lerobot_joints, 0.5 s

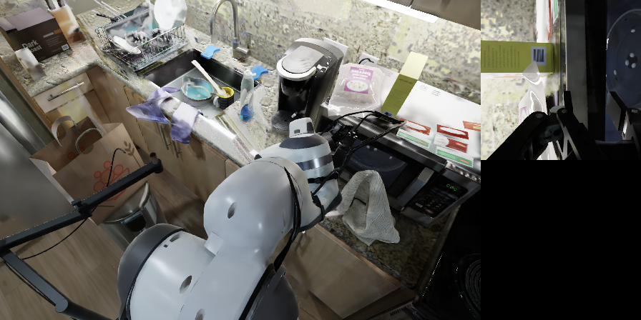R joints 33 17 -14 -106 -122 150 44, 228 -754 277, -11 -97 -22, -3 22 -97, 40. Camera -6 -142 889, 47 -39 -79, -63 -78 0
{"j1.pos": 33.3, "j2.pos": 16.7, "j3.pos": -13.5, "j4.pos": -105.7, "j5.pos": -122.1, "j6.pos": 150.2, "j7.pos": 44.3, "grip.pos": 46}

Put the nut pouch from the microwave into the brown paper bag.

{"j1.pos": 53.2, "j2.pos": 12.1, "j3.pos": -28.0, "j4.pos": -112.3, "j5.pos": -139.4, "j6.pos": 147.3, "j7.pos": 63.3, "grip.pos": 46}
